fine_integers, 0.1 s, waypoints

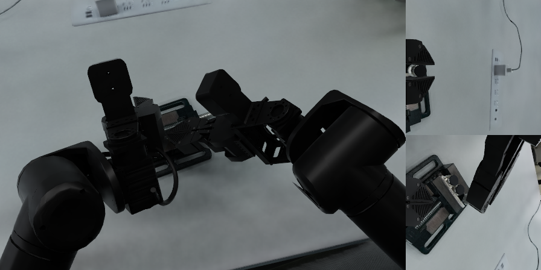R 541 -15 45, 42 61 -67, 83 -56 0, 0. L 582 53 103, 72 4 -70, 6 -100 0, 18. Camera 155 24 780, 46 -10 -88, -22 -98 0
54102,-1539,4535,-22707,-12067,-10113,0,58196,5251,10317,-28746,-838,-12194,1811

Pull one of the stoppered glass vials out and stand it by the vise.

53968,-1587,4534,-22809,-12007,-10092,0,58260,5422,10287,-28689,-771,-12281,0
